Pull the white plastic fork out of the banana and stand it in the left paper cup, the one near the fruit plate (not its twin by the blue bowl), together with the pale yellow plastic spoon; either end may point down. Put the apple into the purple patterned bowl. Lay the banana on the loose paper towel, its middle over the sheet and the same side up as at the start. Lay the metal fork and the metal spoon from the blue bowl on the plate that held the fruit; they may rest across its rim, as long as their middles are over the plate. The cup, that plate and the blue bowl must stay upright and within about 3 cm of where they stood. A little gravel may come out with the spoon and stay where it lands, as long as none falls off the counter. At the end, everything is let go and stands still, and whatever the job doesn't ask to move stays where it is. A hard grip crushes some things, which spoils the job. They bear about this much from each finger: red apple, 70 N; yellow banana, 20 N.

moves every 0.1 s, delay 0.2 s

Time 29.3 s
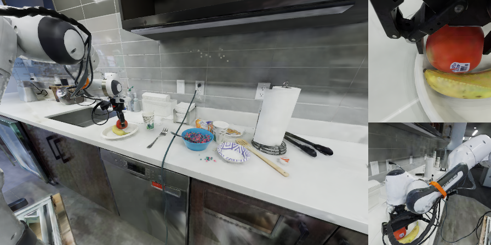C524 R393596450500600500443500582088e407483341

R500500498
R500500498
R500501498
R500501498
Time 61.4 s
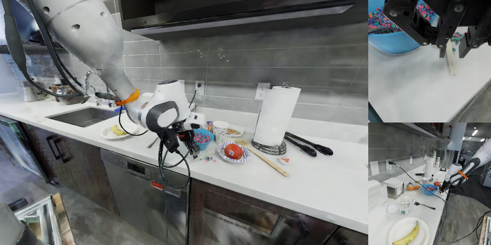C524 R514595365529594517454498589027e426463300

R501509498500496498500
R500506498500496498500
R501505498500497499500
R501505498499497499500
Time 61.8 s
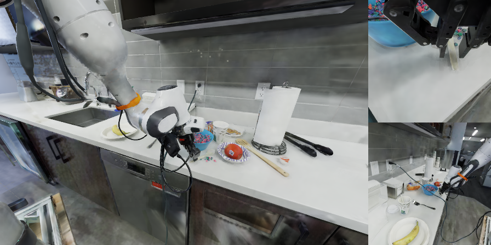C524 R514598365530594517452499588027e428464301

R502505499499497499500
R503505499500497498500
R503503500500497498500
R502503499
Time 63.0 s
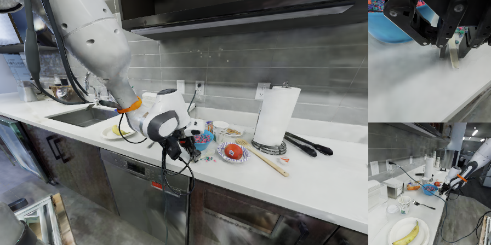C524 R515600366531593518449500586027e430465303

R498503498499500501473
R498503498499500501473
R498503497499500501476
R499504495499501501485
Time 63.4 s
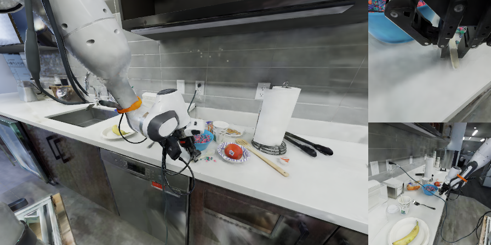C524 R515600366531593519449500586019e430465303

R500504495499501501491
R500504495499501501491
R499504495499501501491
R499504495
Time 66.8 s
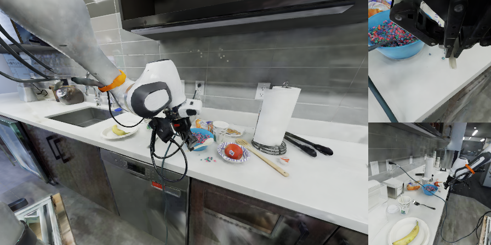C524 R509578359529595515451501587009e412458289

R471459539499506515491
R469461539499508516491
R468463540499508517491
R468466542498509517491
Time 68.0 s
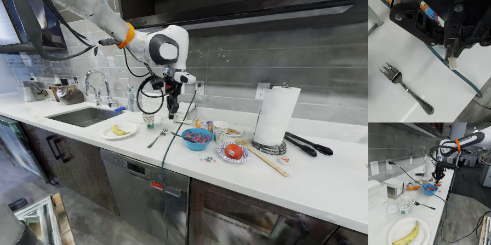C524 R485556390486599507468489594009e416460298

R466469546497509519491
R465469546497509519491
R465469545497509519491
R465470545497509519491
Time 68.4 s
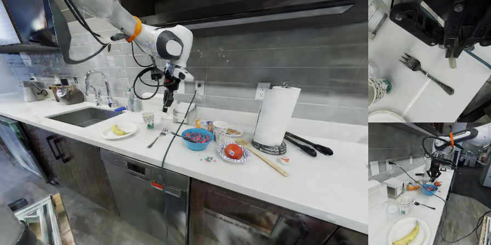C524 R476550400470595506478487597009e422463306

R465470545497509519491
R465470545497509519491
R465471545497509519491
R464472544497509520491
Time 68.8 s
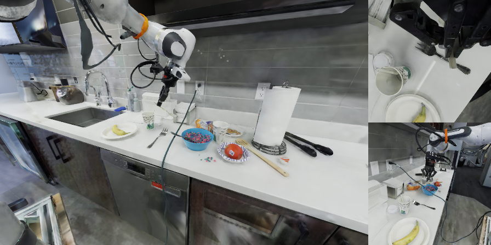C524 R467546412454589506487487598009e427468313

R464472544496509520491
R464474544496508520491
R464475544496508520491
R463477544496508521491
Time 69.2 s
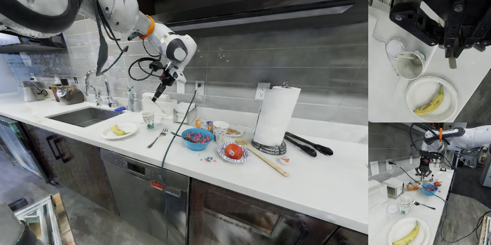C524 R458542423440579508498488599009e432474320

R463479544496508521491
R474480531497506516491
R476481528497505515491
R477480526498505514491
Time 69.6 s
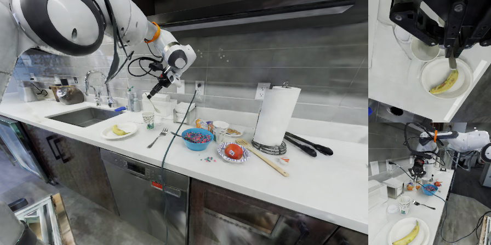C524 R448541435427568511507492599009e436481327

R477479525498505514491
R482479519498504511491
R484480517498503510491
R485479515498503509491
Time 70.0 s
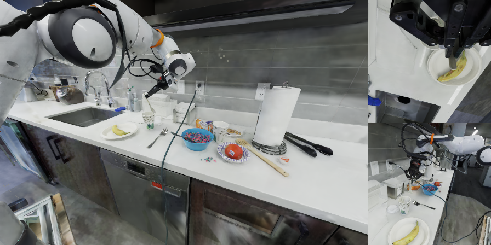C524 R443541442420559513512495599009e439486331

R485478515499503509491
R486479513499503508491
R487479512499503507491
R488479511499503507491
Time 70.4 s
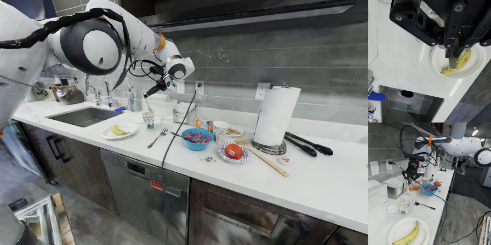C524 R440542446417554514515497599009e440489333

R488479512499503507491
R489480513499503507491
R491480511499502505491
R493480509500502504491
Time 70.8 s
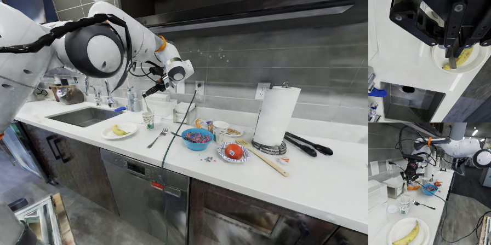C524 R438541448415550515516498599009e440491334

R494480507500502503491
R495479506500502503491
R495479505500502503491
R495479505500502503491
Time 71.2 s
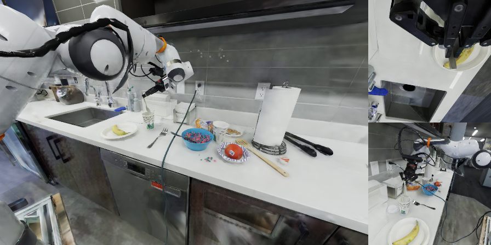C524 R437542449414549515516499599009e441492335

R496482504
R498487501
R499493499
R500497497
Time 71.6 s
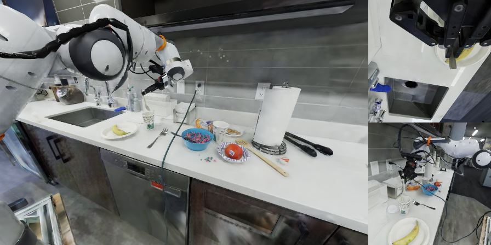C524 R436538451413547516518499598009e440492335

R500499496
R500500496
R500500497
R500500498
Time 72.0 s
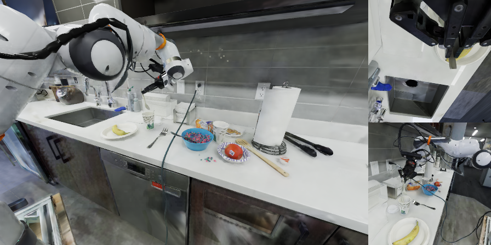C524 R436536451413547516518499598009e440492335

hold
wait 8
R501511498500500501491
R503521497
R504530497500500502491
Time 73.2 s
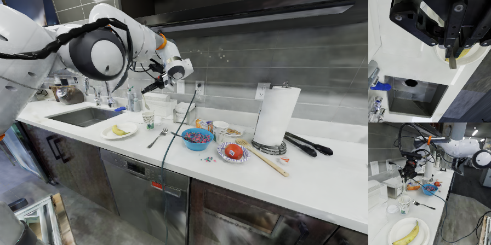C524 R436536451413547516518500598009e441492335

R506536499501501503491
R507539502
R507539505502501502491
R506537507503501501491
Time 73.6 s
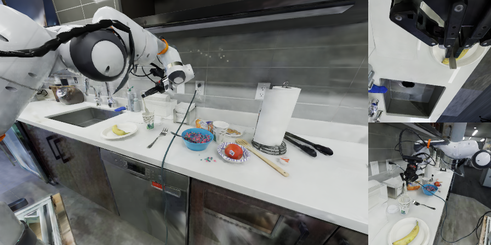C524 R436543448412545515518502598009e442493334

R505535508503501500491
R504535509504501499491
R504534509504501499491
R504526508503501498491
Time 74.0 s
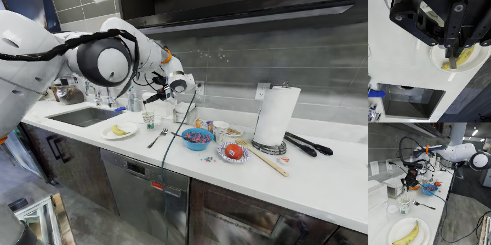C524 R437553447411542515518503598009e444495335

R503524508503501499491
R503522508503501498491
R503518508503501498491
R502519507
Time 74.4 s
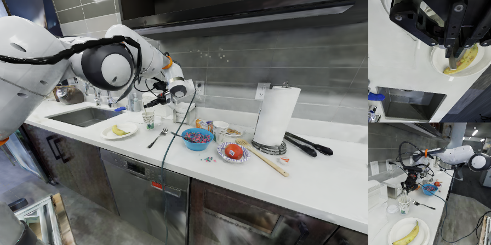C524 R437559448410542515518502598009e444497336

R501518507502500499491
R500518507
R500518508
R499518508
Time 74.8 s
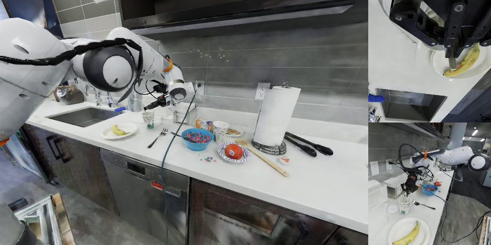C524 R437562448410541516518502598009e445498336

R499518508502500499491
R498517509
R499514509
R499511509503501498491
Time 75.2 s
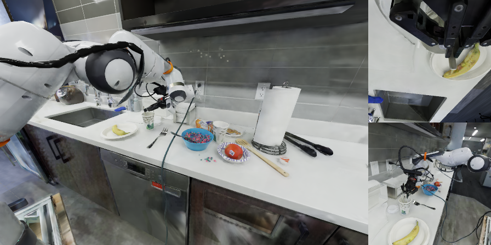C524 R437565447410540515518502598009e445500337

R500509509503501498491
R500508509503501498491
R500507509502501498491
R501507509
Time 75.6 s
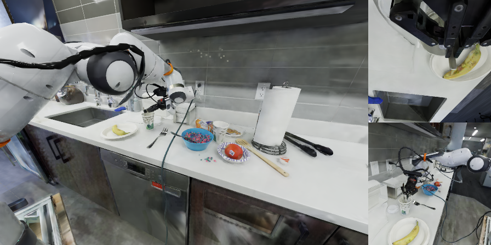C524 R436567447410540515517502598009e445500337

R500506507
R500505505
R501503503
R502501502
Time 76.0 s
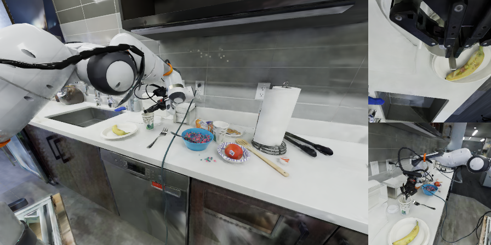C524 R436568449410541516518500598009e445500338

R502500501
R502499501
R502499501
R502499501
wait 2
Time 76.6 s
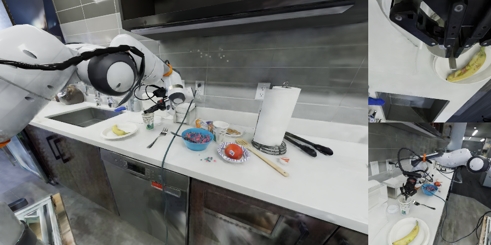C524 R436569449411541517518500598009e445501338

hold
hold
hold
hold
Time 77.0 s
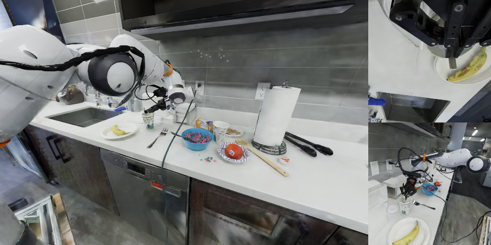C524 R437569450411542517519500598009e445501338

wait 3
R500499499500499501515
R500499499500499501515
R500499499500500501515
R500500499500500500506
hold
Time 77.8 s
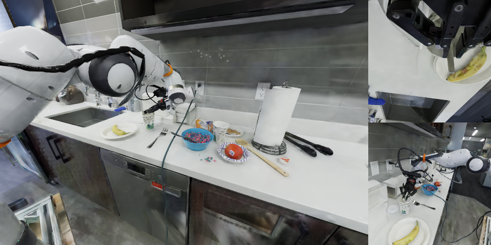C524 R436569450410541517518500598021e445502338

hold
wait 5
R508490498
R516480496
R518473494503496497500
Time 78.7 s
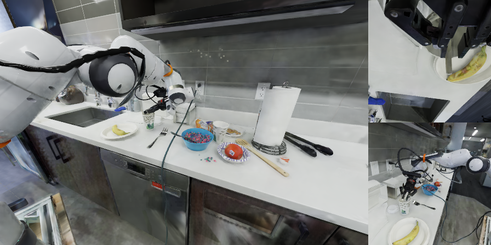C524 R436569450410541517518500598024e445502338

R518469492506492495500
R508476492509486491533
R499486492512482488533
R490495493514480486530
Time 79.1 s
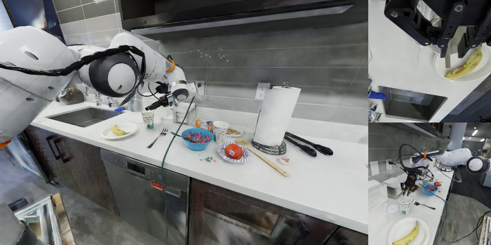C524 R440561448410541515514496599026e446502338

R484500495515478486521
R482503495515478486512
R482503494515478486500
R484503493516478486500
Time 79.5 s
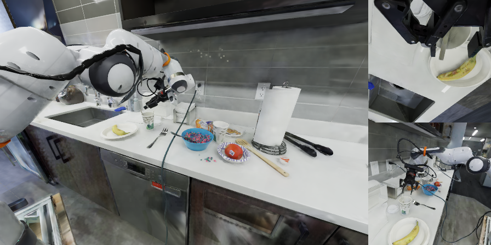C524 R437558446414550504495482598056e444502339

R484502492516478486500
R485501491516478486500
R484502491516478486500
R484504490516477487500
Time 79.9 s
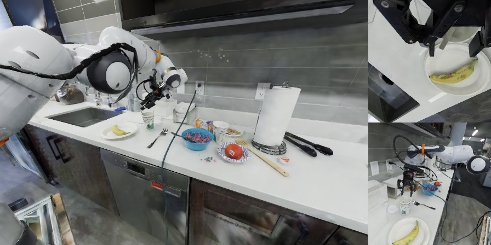C524 R431559445420560495472470591057e439500341

R483506490517477487500
R483508490517477488500
R483509489517478488500
R483510488517477488500
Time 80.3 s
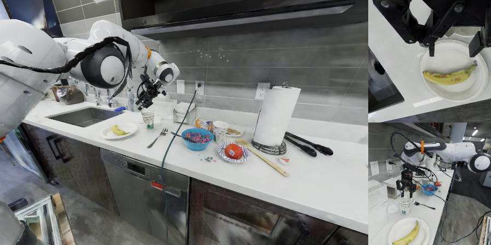C524 R425559444428569488449461577057e435496342

R484510487517477488500
R484510486516476489500
R484510485516476489500
R484511485516476490500
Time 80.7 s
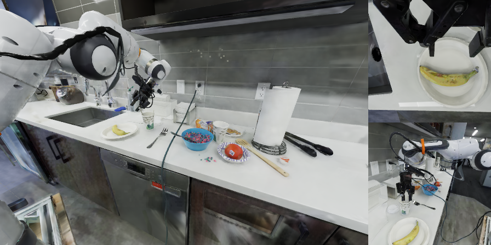C524 R420561443438577484431455557057e430491340

R484511486517475490500
R485512485517475490500
R485512485517475490500
R485511485517474490500
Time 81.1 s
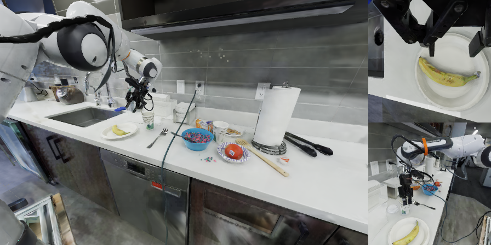C524 R414564440447583483418454533057e426486338

R485511484517474489500
R485511485517474489500
R485511485517474489500
R485511485517474489500
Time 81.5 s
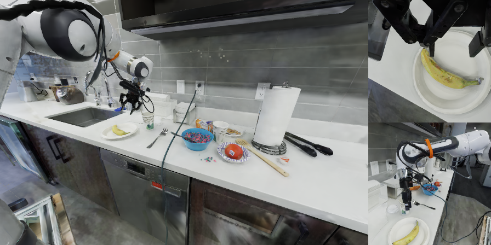C524 R408567438456588484410456506057e422480334

R486510485517474489500
R486510485518474489500
R486510485518474489500
R486510485518474489500
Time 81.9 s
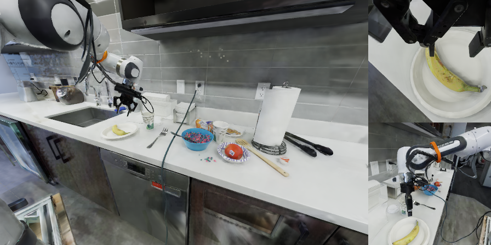C524 R403570436466593488409464479057e417475330

R486509485518474489500
R486510485518474489500
R486510486518473489500
R486513486518473489500
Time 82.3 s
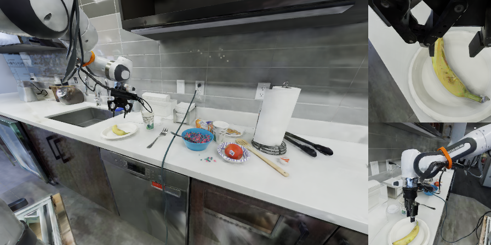C524 R397574435474596495415475454057e413471325

R486514487518474489500
R490510489514480491500
R494510491510486492500
R497508494507490494500
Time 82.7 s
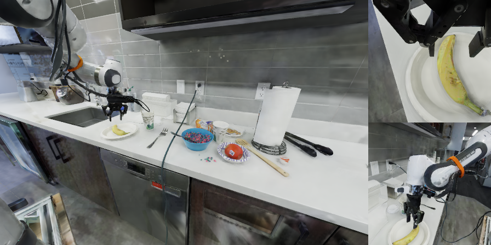C524 R393579433480598504427488433057e410467321

R499508497506493495500
R498507499506494496500
R497507500506494496500
R496507501505494496500
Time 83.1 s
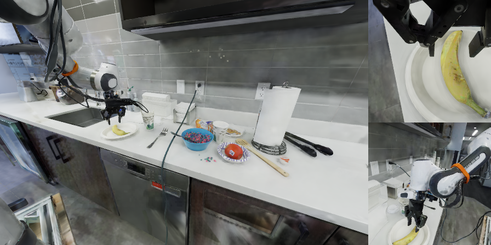C524 R391583431483598507431493428057e409467319

R496507502505494496500
R495508503505494497500
R496506504504495497500
R497504503504495498500
